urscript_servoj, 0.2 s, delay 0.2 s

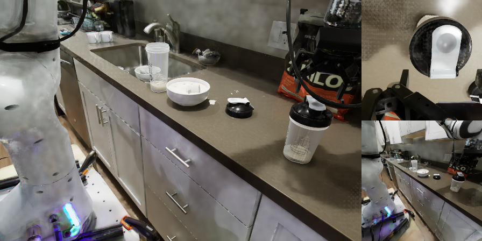R joints -24 13 -5 -103 9 118 -66, 566 -281 176, 9 9 -99, -55 84 2, 88. Camera -30 -484 416, 55 66 -51, 78 -63 2
servoj([-0.4218, 0.2243, -0.0907, -1.7927, 0.1639, 2.0597, -1.1491])
rq_move(0)

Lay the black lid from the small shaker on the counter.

servoj([-0.4199, 0.2067, -0.0895, -1.8376, 0.1759, 2.1174, -1.1418])
rq_move(117)
